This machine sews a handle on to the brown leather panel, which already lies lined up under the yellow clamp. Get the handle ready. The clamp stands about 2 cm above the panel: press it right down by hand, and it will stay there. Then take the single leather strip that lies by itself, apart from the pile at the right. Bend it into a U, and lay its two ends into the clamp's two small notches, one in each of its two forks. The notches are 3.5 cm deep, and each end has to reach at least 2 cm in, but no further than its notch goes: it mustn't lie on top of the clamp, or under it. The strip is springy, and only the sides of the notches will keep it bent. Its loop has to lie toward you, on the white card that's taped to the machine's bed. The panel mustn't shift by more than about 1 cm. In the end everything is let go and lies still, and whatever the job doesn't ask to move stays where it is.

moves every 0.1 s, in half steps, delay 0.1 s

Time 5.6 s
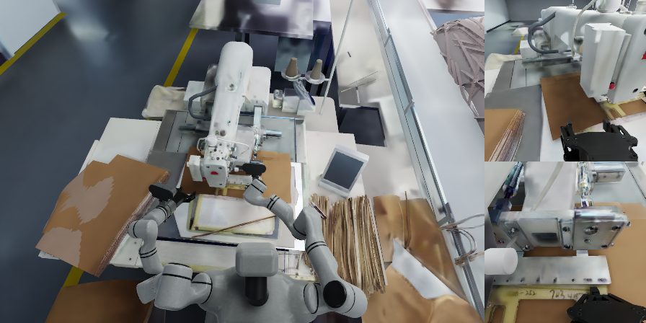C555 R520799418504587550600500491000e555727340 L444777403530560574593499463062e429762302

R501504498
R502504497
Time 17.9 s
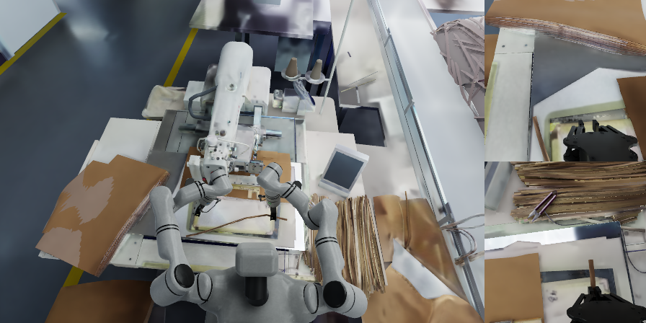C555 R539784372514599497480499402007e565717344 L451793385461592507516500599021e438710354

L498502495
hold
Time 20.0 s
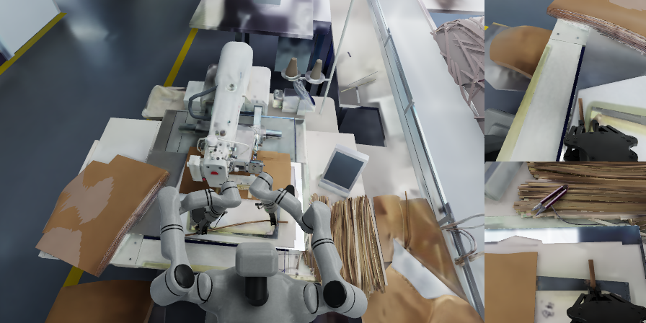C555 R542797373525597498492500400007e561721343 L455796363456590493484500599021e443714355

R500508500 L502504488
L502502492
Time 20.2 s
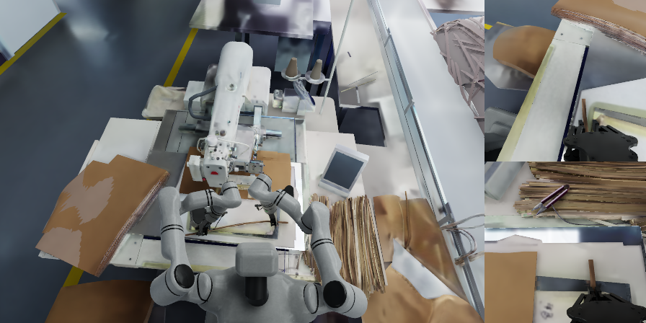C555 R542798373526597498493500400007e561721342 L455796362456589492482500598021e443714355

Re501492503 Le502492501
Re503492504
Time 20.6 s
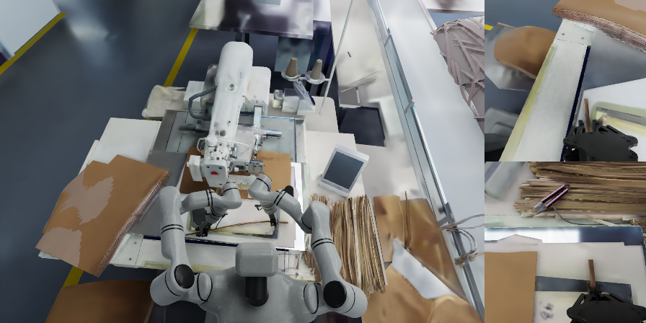C555 R542799373526597498493500400007e561720343 L455796361456589492482500598021e443713355

hold
hold
hold
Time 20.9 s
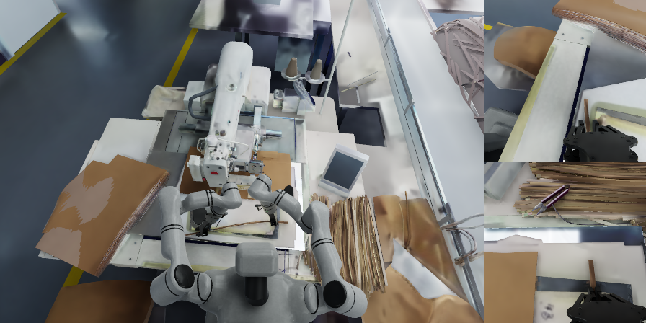C555 R542799373526597498493500400007e561720343 L455796361456589492482500598021e443713355

hold
hold
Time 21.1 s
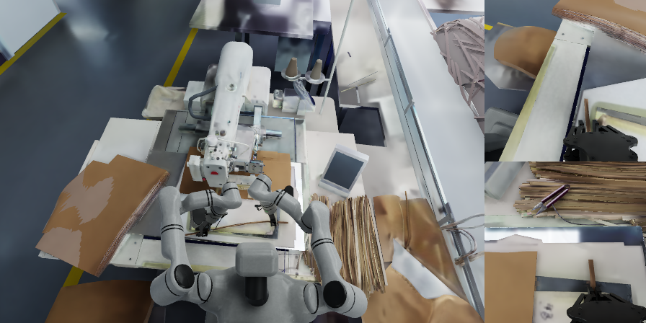C555 R542799373526597498493500400007e561720343 L455796361456589492482500598021e443713355

hold
L499508502
L498512503
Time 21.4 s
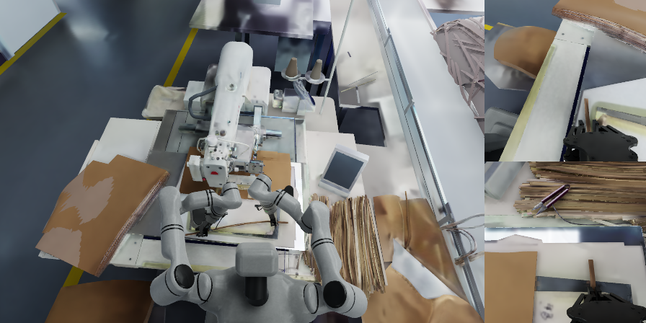C555 R542799373526597498493500400007e561720343 L455797361456589492482500598021e443714355

L496516503
L497516501500502500500
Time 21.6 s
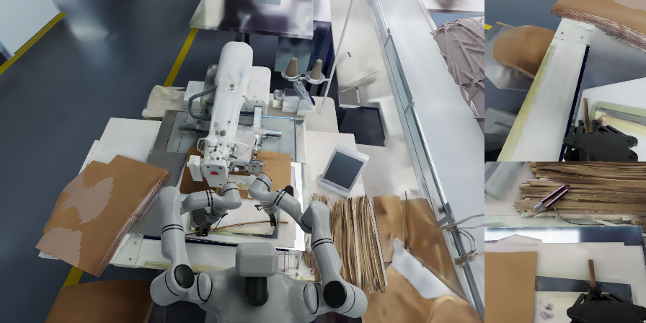C555 R542799373526597498493500400007e561720343 L455798362456589492482500598021e443714355

L497516501500504500500
L498514499
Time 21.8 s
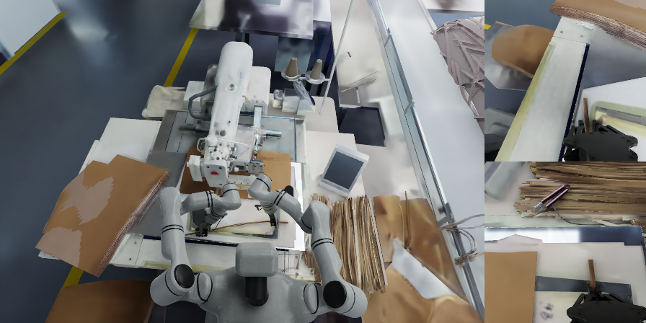C555 R542799373526597498493500400007e561720343 L455799362455589493483499599021e443715355

L498508499
hold
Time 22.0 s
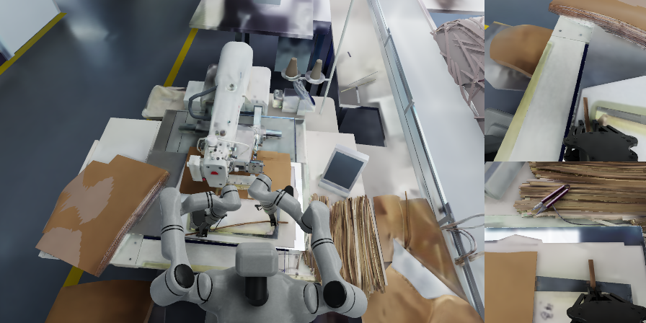C555 R542799373526597498493500400007e561720343 L455800362455589493484499599021e443715354

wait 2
L500504500500502500490
L500508500500500500490
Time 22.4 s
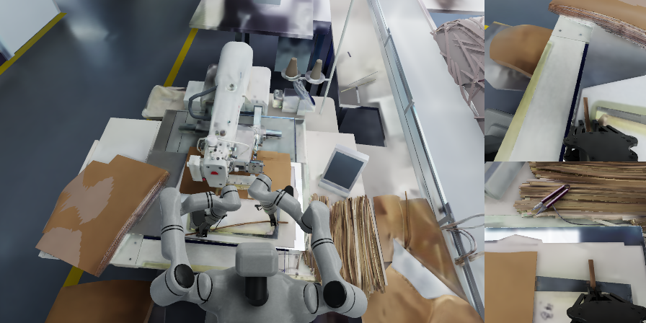C555 R542799373526597498493500400007e561720343 L455800362455589494484499599018e443715354

L501508498498500499482
L500504500500500500487
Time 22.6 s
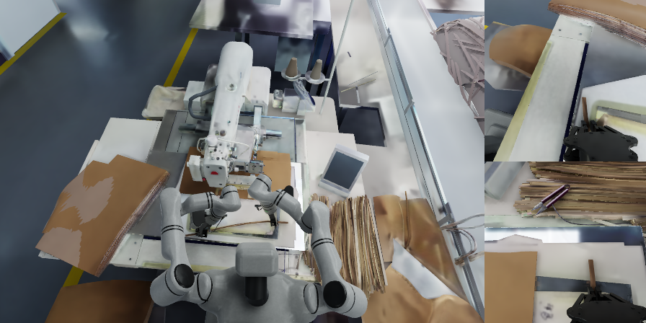C555 R542799373526597498493500400007e561720343 L455801362456589493484500599007e443716354

L500502500500500500494
L500500500500500500494
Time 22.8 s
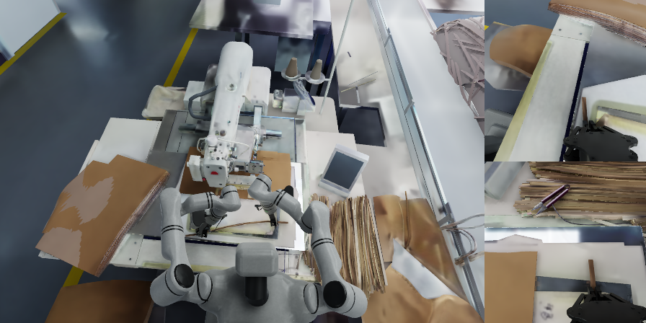C555 R542799373526597498493500400007e561720343 L455801362455589493484500599007e443716354

L500500500500500500494
R501500503500496500494 L500496504500504500494
R500500504500492500494 L501492507500508500494
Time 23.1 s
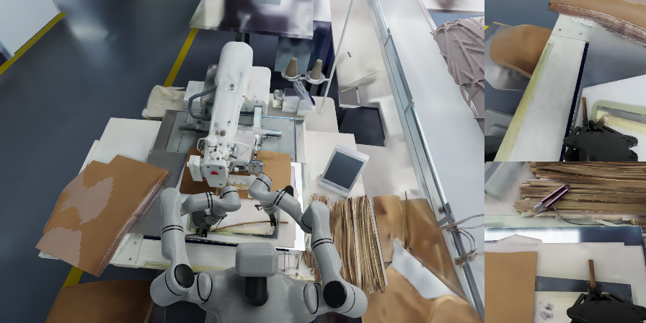C555 R542799373526597498494500400007e561720343 L455801362455589493485500599007e443716354

R500500504500492500494 L500488512500510500494
R499500506500492500494 L500486512502510501494
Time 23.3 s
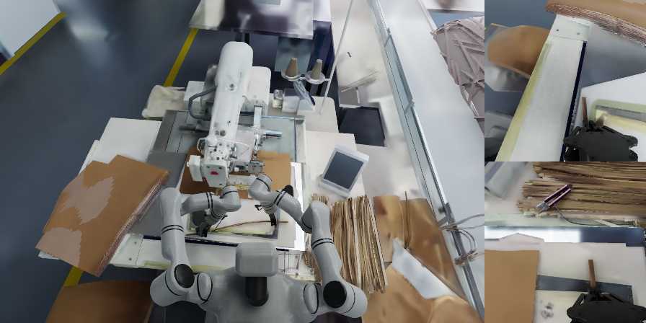C555 R542799373526597499496500400007e561720343 L455800363455589494489501599007e443715355

R499500506500490500494 L499486511502510501494
L498490508500506500494
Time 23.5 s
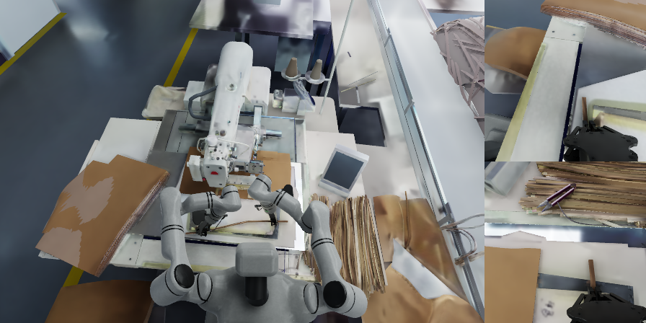C555 R542799374526597500500500400007e561720343 L455799363455589496492500600007e443714355

L497494505
hold
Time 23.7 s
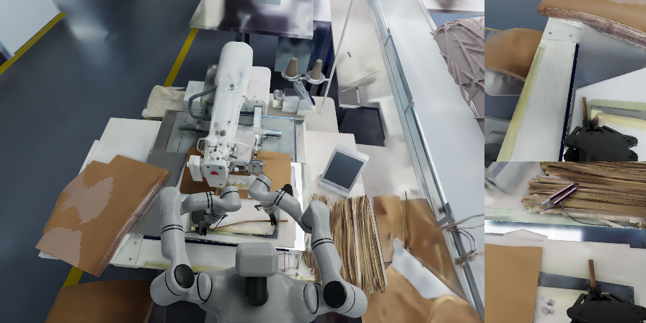C555 R542799374526597500500500400007e561720343 L455799364455589496493500600007e443714355

hold
hold
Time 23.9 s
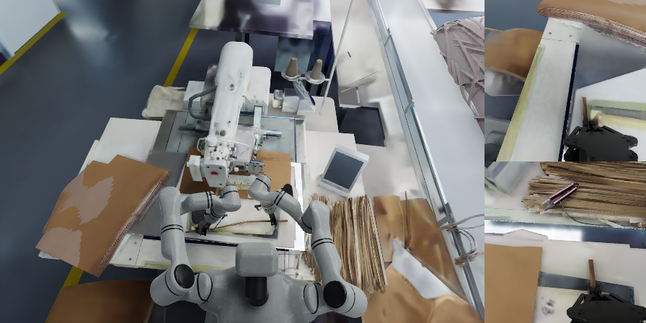C555 R542799374526597500500500400007e561720343 L455799364455589496493500600007e443714355

R500498509500486500494 L503496515500516500494
R497498519500472500494 L504494530500534500494
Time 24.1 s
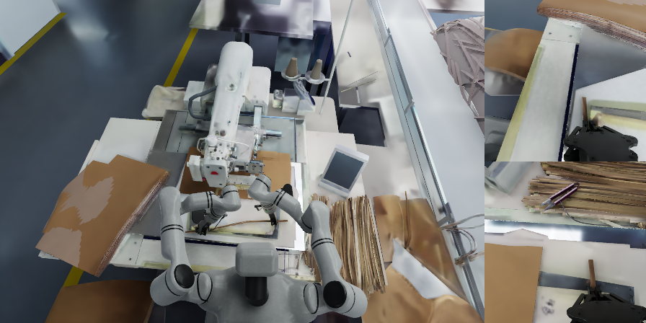C555 R542799374526597500503500400007e561720343 L455799364455589497495501600007e443714355

R495498522500468500494 L505496537502540501494
R492498523502468501494 L506498538502538501494
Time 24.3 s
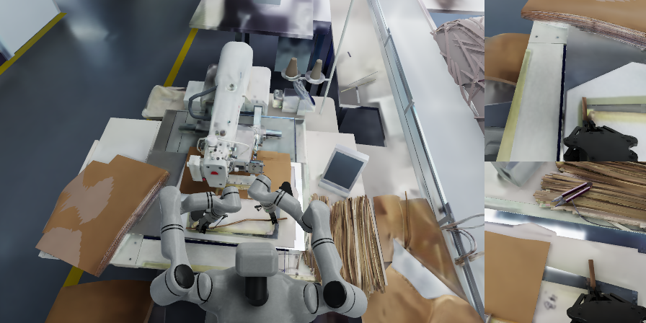C555 R541799377526597503517499402007e561719343 L455798369455589505512501599007e443713355

R490498522502468501494 L510498535503538499494
R489500519500468500494 L510498535501538498494
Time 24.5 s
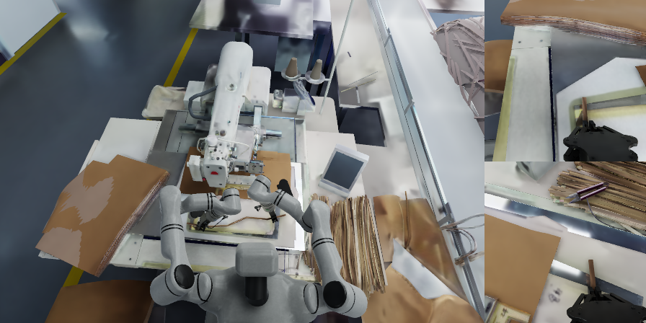C555 R540798379525597507529500404007e562719343 L456798372456589512526500597007e443712355

R489500519500470500494 L509500533500540500494
R486500522502468501494 L511500534502538501494
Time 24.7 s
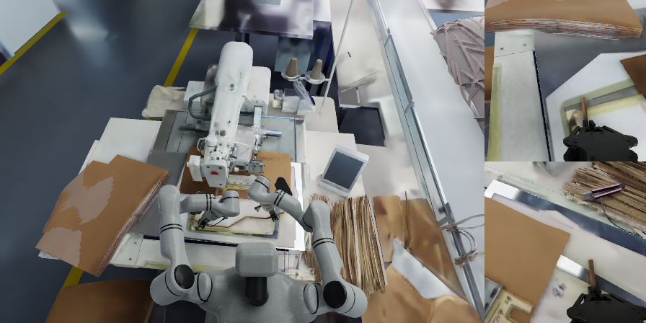C555 R539799381524597510540499408007e562719343 L457798376458589518540501592007e442711355

R484500521502468501494 L515500531501538498494
R483500518500468500494 L515500531501538498494
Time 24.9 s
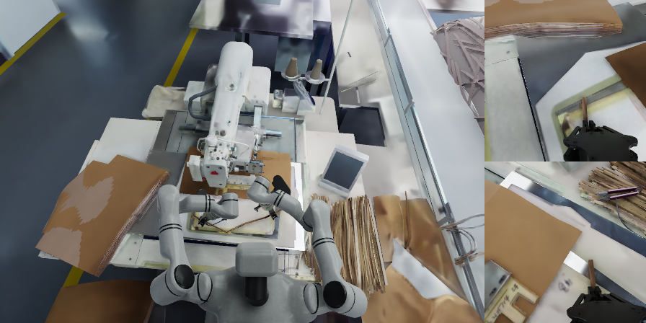C555 R537799383522597513551500414007e562719343 L459798379462589524553500585007e441710355

R483500518501468498494 L514500528500538500494
R481498517500468500494 L515500527500538500494
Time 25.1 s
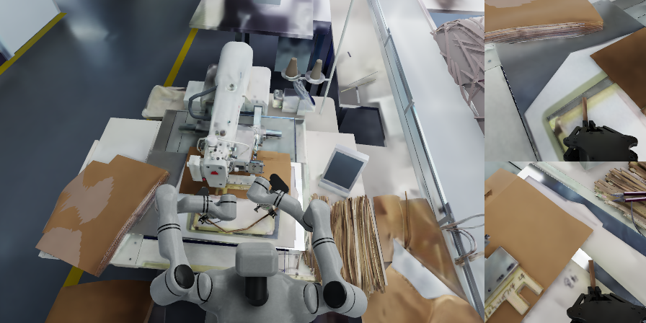C555 R536799385521597516561500421007e562718343 L461798382465589529565501576007e439709354

R478498515500468500494 L517500528503538499494
R478498515502468501494 L518500526502538501494
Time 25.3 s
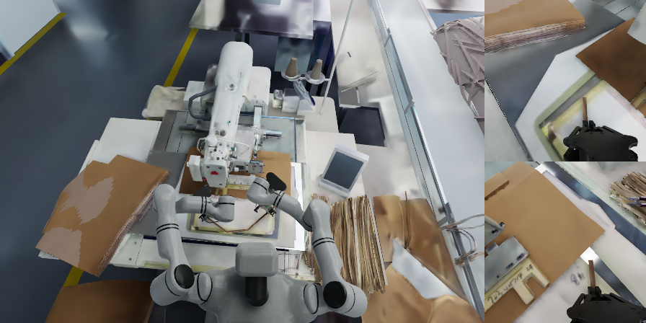C555 R534798387519597518570499429007e562718343 L463798385470589534575500566007e438708354

R474500513502468501494 L519500524500538500494
R477500512500468500494 L520500522500538500494
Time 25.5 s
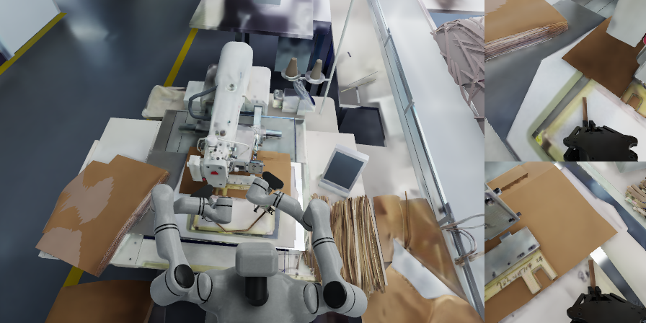C555 R532798388517597520577500436007e562718343 L464798387474589537582500558007e436707354

R474500510500468500494 L518500521500538500494
R472500510499468502494 L521500521501538498494
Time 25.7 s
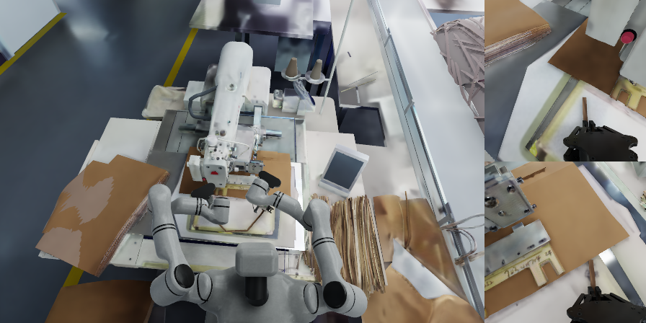C555 R529798389514596523586500448007e562718343 L467798390481589541591501541007e433706353

R471500507499468502494 L522500519501536498494
R471500507500470500494 L521502516500536500494
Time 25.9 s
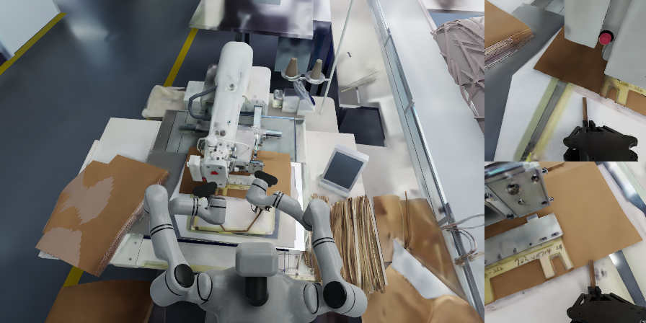C555 R526798390511597524591500459007e562717343 L470798392487589544596500528007e431705352

R469500506500468500494 L524502515500538500494
R467500502500468500494 L522500514500538500494
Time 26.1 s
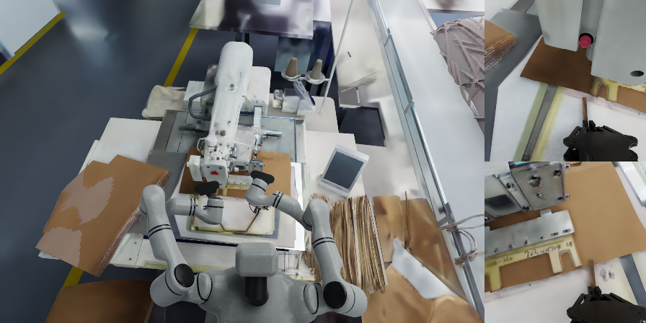C555 R523798391508597525596500471007e561717343 L473798394493589545599500514007e429704351

R468502500500470500494 L521500512500534500494
R470502500499472502494 L517500510500530500494
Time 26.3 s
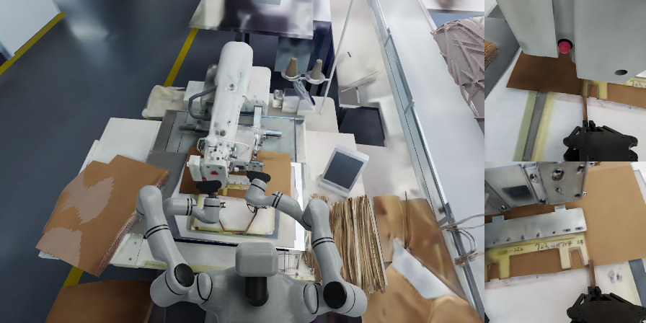C555 R520798392505596526598499482007e561717343 L475798395499589545600500500007e427703350

R478500499499480502494 L514500508501522498494
R491504504500492500494 L504504509501508498494
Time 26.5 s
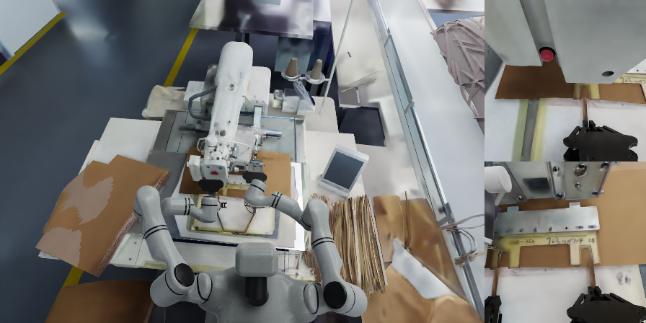C555 R518798392503597526599500490007e561717343 L478798396504589545600500491007e426702349

R498506508 L499508511
R500508509 L499510511
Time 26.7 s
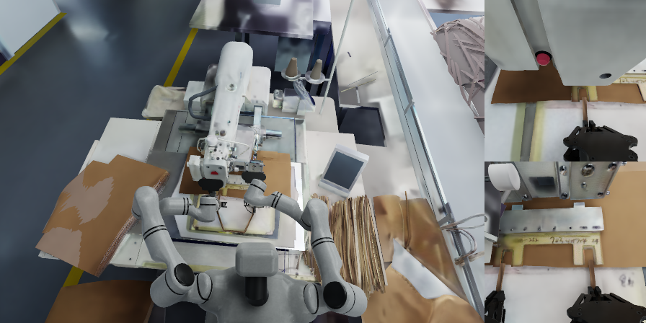C555 R518799393503596526600500490007e560717343 L477798397504589546600500491007e425702349

R499508511 L501510510
R499508511 L501510510
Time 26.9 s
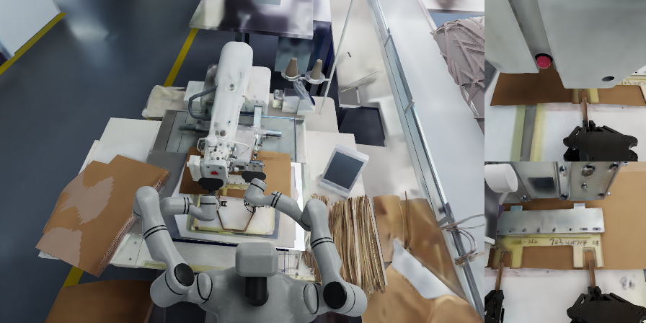C555 R518799394503596526600500491007e560717343 L477799398504589546600500491007e426702349

R497506505 L502508505
R497502501 L500506500
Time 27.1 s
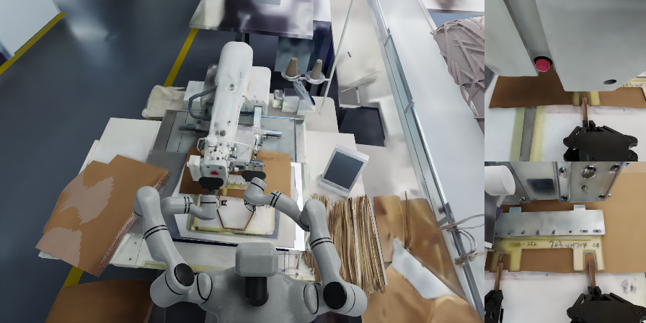C555 R518800395503596526600500490007e559717343 L477799399504589546600500491007e426703349

L501504498
L499504497
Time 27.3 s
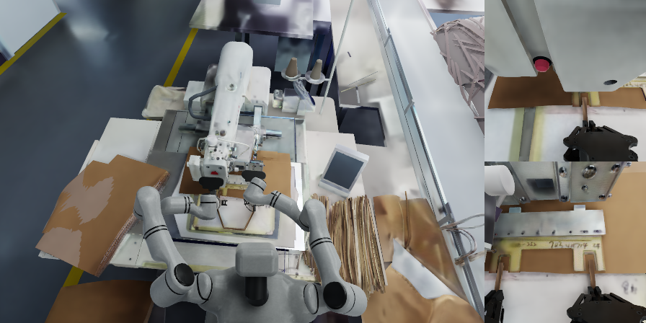C555 R518800395503596526600500490007e559717343 L477800399504589546600500491007e426703349

L499504497
L499504497
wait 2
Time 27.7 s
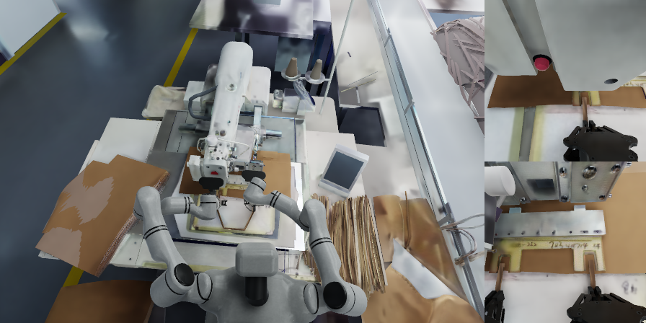C555 R518800395503596526600500491007e559717343 L477800399504589546600500491007e426703350

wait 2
R502502508 L501500510
R506502517 L502502522
R504504514 L503502515
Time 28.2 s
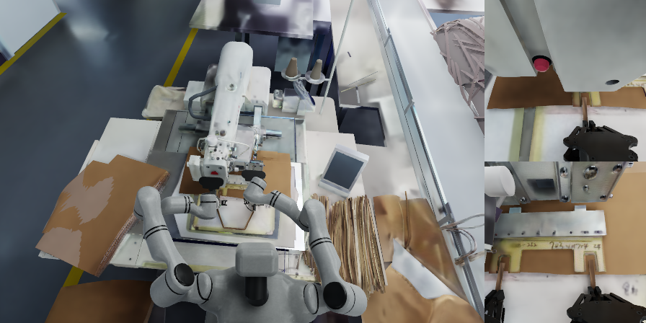C555 R518800396503597526600500491007e558717343 L477800401504589546600500491007e426704350

R502504508 L503502504
R503502502500500500514 L500502500498500499514
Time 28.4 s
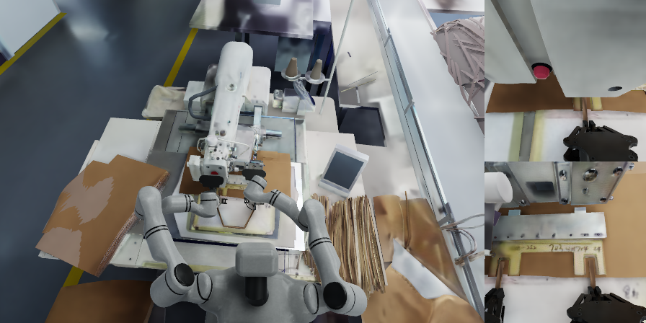C555 R518801397503597526600500491007e558717343 L477800402504589546600500491007e427704350

R505502503500500500506 L500500500498500499506
R508500502500500500513 L497498501500500500513
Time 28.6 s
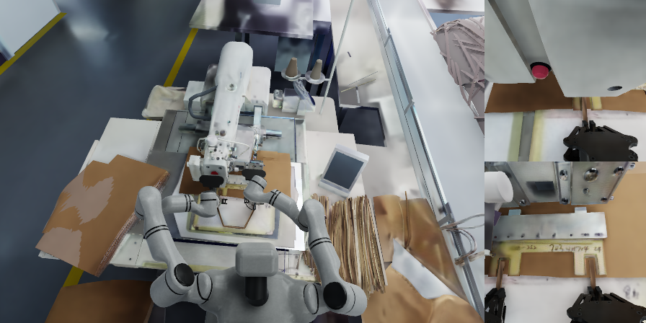C555 R518801397502597526600500491011e558717343 L478801402505589545600500490011e427704350

R512500500500502500509 L493496501499500502508
R512486500498502499509 L493482501499500502508
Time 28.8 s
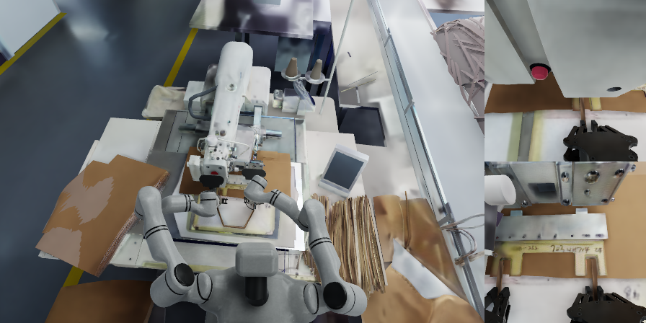C555 R518800397501596526600501491020e558717343 L478800402505589545599500490020e427703350

R512474500 L493470501
R509450484 L491446488
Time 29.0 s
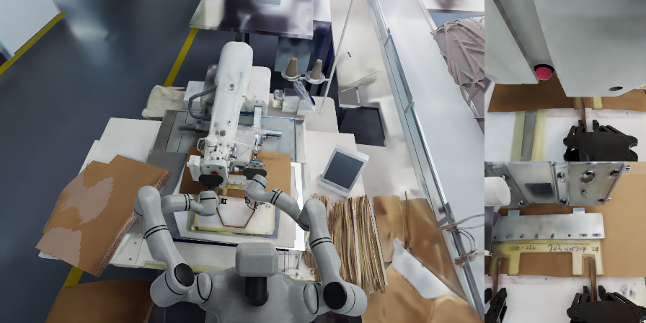C555 R519798397502597525600500491023e559716343 L477798401504590544600500490023e426701349

R510436465 L483432468
R517428452 L476424457
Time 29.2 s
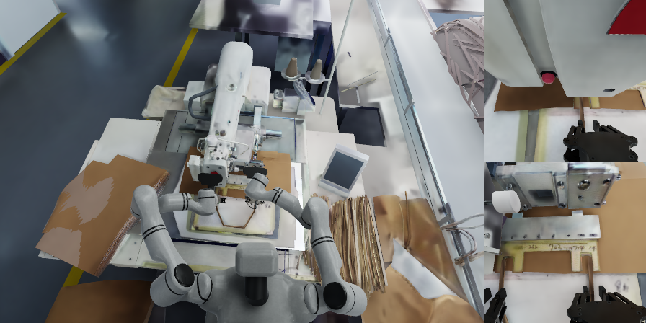C555 R519792393502597525600500491023e562713344 L476792397505590544600500490023e424696348

R522426448 L472420452
R517456470 L481450473
